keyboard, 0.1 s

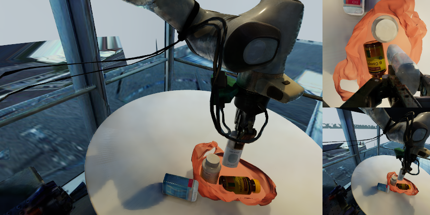R 219 357 396, -2 100 -1, 21 1 98, 28. Camera 517, 1 53 85, 100 -1 0

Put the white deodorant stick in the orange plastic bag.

> f7 x28
